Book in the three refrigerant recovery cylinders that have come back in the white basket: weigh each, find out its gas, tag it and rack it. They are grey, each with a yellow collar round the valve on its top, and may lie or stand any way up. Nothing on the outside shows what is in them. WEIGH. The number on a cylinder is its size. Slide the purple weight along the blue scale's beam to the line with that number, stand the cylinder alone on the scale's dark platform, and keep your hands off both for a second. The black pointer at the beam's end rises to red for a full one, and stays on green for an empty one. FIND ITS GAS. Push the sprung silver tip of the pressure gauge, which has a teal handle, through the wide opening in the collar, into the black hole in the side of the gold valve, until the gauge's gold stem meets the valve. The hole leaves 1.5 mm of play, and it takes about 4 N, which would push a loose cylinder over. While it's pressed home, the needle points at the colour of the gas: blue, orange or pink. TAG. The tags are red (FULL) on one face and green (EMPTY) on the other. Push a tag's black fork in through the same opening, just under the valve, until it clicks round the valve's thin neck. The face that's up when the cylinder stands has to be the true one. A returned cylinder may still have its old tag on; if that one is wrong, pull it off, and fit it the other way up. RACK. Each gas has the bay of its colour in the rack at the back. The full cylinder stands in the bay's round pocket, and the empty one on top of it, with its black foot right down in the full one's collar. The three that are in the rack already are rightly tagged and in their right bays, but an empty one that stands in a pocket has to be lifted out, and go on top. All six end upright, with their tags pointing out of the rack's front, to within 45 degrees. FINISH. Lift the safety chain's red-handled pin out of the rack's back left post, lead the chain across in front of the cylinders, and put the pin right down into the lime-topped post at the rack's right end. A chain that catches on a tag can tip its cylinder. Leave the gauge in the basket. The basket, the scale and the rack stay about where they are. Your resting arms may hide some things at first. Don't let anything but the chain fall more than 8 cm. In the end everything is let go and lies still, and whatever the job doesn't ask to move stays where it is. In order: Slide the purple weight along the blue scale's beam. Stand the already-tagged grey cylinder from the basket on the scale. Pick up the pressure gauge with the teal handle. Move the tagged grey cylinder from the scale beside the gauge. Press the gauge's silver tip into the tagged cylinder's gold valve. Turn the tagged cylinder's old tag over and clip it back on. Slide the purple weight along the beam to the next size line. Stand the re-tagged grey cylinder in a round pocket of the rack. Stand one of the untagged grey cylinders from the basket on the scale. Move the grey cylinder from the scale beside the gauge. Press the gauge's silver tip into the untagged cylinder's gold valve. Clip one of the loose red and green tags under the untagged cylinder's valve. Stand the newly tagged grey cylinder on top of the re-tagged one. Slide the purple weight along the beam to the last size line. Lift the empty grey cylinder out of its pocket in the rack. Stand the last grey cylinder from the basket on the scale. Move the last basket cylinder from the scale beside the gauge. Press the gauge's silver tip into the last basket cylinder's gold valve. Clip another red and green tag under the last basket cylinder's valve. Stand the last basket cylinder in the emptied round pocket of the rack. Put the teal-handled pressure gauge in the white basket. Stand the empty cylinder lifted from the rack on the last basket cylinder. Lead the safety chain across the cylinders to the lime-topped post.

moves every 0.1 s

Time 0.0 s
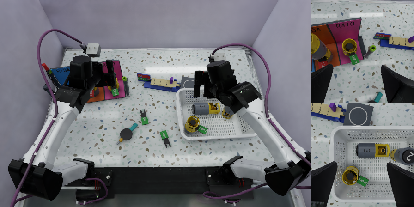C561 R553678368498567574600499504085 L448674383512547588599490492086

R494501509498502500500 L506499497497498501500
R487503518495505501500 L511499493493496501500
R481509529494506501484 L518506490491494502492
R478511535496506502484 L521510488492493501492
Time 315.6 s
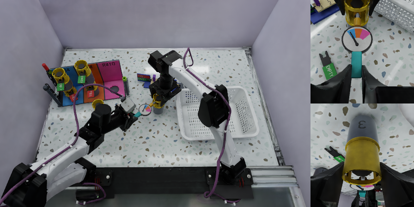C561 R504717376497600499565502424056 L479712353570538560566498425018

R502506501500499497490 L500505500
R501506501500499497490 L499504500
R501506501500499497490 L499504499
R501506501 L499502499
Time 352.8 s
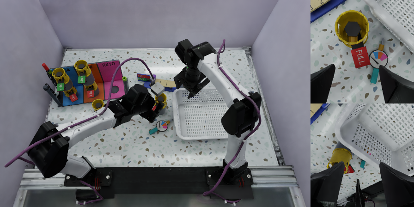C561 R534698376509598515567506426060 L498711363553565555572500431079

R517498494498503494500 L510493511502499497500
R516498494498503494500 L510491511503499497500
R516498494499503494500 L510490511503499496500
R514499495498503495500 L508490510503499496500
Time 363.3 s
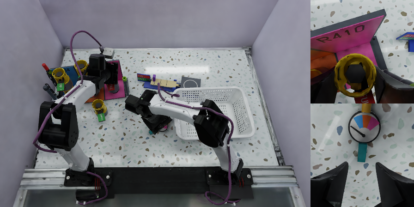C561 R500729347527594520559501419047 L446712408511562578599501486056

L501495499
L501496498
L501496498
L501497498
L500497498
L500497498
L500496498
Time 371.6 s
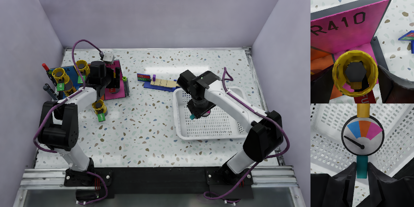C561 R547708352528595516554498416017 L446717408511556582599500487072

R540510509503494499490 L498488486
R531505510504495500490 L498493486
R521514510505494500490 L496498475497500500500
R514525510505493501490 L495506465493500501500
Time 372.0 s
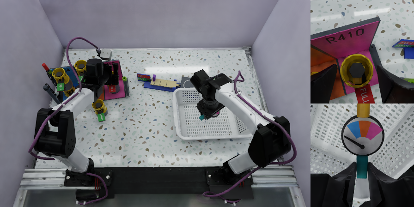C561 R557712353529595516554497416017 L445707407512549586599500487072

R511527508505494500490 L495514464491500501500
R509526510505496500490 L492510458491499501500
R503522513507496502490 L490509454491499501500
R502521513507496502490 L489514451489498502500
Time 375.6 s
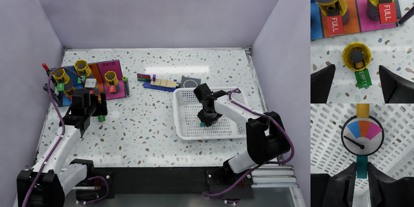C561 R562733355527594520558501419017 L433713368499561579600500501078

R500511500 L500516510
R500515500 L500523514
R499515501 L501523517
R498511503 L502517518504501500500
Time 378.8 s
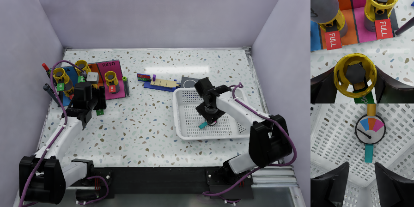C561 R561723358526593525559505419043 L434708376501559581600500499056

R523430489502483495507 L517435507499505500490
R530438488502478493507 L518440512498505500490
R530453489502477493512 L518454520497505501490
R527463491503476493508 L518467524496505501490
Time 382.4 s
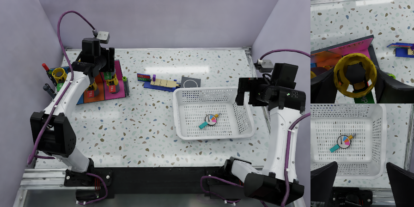C561 R591678356498577563600501502084 L446688408508558581599500490056

hold
hold
hold
hold
L500504499499500501490
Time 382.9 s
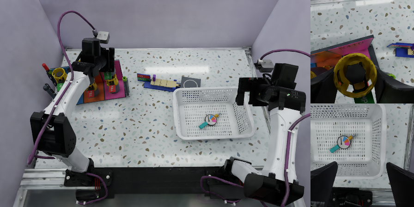C561 R591677356498577564600501502084 L446688408509558581599500490056

L501508499498500501490
L501511499497500501490
L500514500496500501490
L499515501496500501490
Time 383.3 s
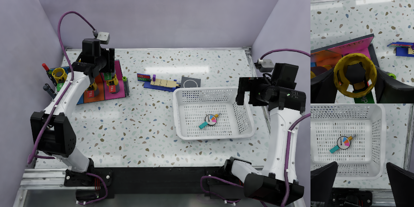C561 R591677356499577564600501502084 L446689408508559580599500490056

L499516501496500501490
L500517501496500501490
L500516501496500501490
L501515502496500501490
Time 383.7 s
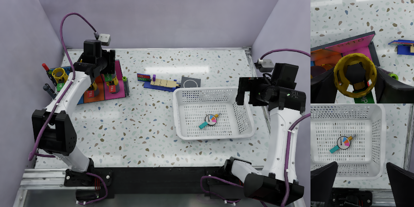C561 R591677356499577564600501502084 L446692408508561578599500490056

L500515503496500501490
L500512502497500501490
L499508502
L500506501
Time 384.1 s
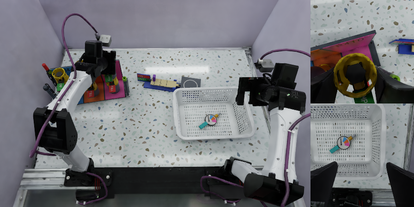C561 R591677356499577564600501502084 L446694408508563577599500489056

L500505501
L500505501
L499506501
L499505501
L499505501
L499505500
L499505500
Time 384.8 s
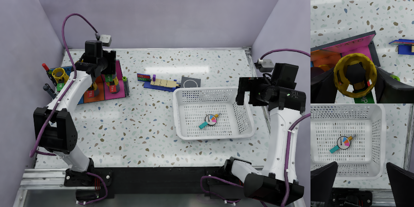C561 R591677356499577564600501502084 L446694409508562578599500489056

L499505500
L499505500
L499505500
L499505500498500501516
L499505499498500501516
L499504498498500500515
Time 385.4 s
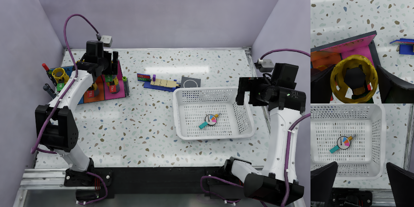C561 R591677356499577564600501502084 L446696409508564577599500489069

L499496497
L500488496
L500488497
L500488497
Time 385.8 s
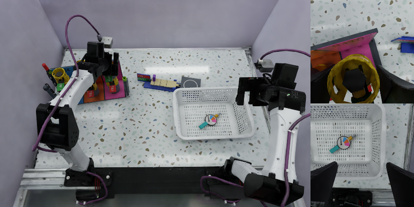C561 R591677356498577564600501502084 L446698409508566575599500489071

L499480489
L500474482
L498467472502499500500
L494465465501498500500
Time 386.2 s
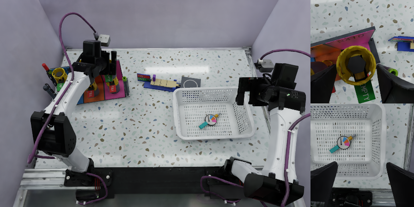C561 R591677356498577564600501502084 L445690404508563577599500489071

L483467464501491500500
L472469465502483500500
L463476473503477500500
L458483480503472500500
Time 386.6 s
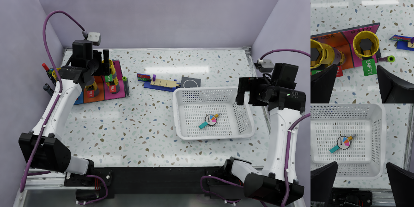C561 R591677356498577564600501502084 L439676394500557582600501500071

L454492487503470500500
L451497492502469500500
L449500497502468500490
L447500499503468500490
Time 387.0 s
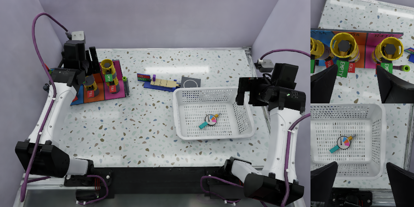C561 R591677356498577564600501502084 L427673392478554581597501526066

L446501504504469501485
L445502509504470501492
L457503511504476501495
L458505516504477501493
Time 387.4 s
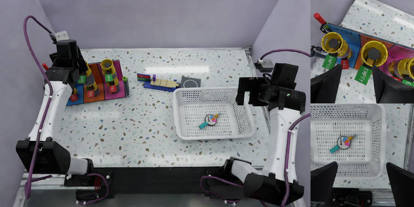C561 R591677356498577564600501502084 L413673391457553574587503548055

L458503520505477501493
L461500520506479501494
L457499521507477502492
L455500520507476502493
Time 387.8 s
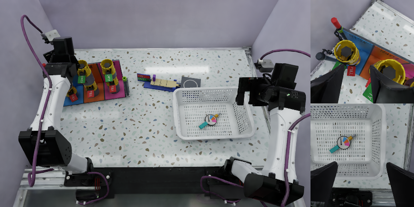C561 R591677356498577564600501502084 L402675395444551566577504563045

L460499519507479502495
L456502520507478502492
L457506520506480502492
L462505519506482502494
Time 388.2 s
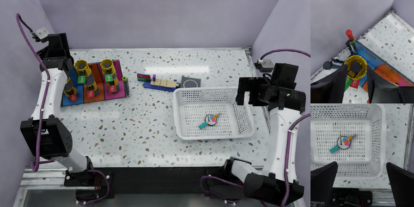C561 R591677356498577564600501502084 L392675398434548557567503574035

L465509519505485502500
L472511517505488502500
L476510517505491502500
L479510516505493501500
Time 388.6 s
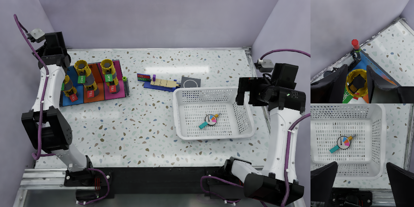C561 R591677356498577564600501502084 L384679401428547551559503581035

L482509515504494501500
L485510514504495501500
L487510513503496501500
L488511513503497501500
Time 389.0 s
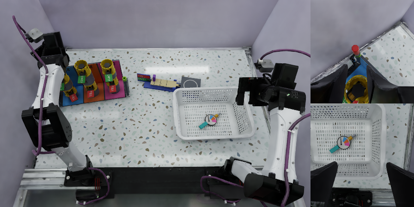C561 R591677356498577564600501502084 L381680403427546550557502582035

L488512511502497501500
L488515511501497500500
L490517510
L492517509
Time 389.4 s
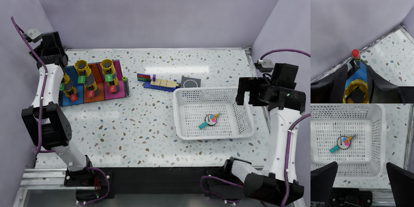C561 R591677356498577564600501502084 L379680404426544550556500583035

L494514508
L495512507
L495511507
L495511507
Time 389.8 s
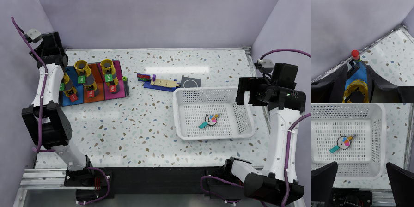C561 R591677356498577564600501502084 L379681405426544550556500583035

L496511506
L497508504
L499502501
L499498500
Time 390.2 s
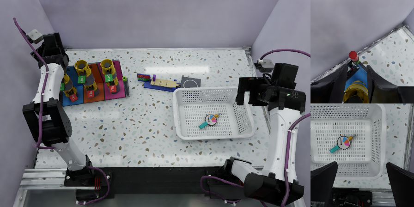C561 R591677356498577564600501502084 L378684407425545549555501583035

L499498499
L500499499
L500499499
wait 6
L494507500
L488516501
L484522503500500501495
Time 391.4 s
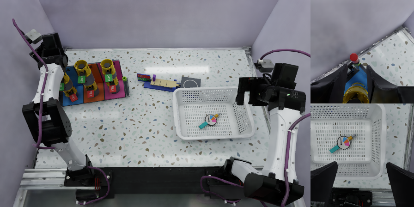C561 R591677356498577564600501502084 L376685406424544549554500584034

L483527504499501500495
L487525508
L492522511498504500500
L496518511498504500500
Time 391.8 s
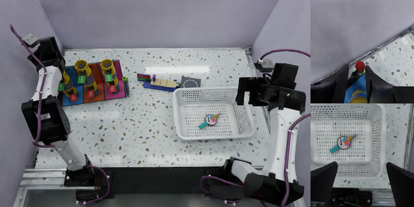C561 R591677356498577564600501502084 L371690407423543547552499586030

L498515509498505500500
L500513506498505499495
L501511505497504499495
L502511504497504499500
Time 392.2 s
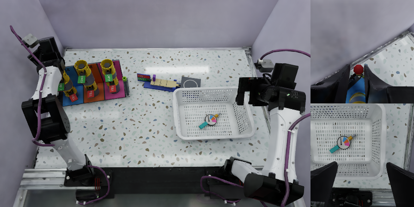C561 R591677356498577564600501502084 L370691408423543548552498585026

L503511503497504499500
L503511503497504499500
L502510503497504499500
L502509502497503500500
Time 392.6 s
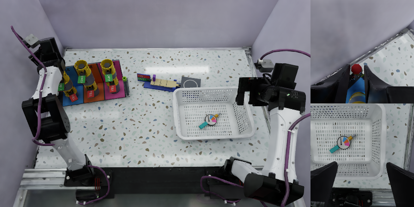C561 R591677356498577564600501502084 L370692409425544549554499584026

L501506501
L500502499
hold
L499497500
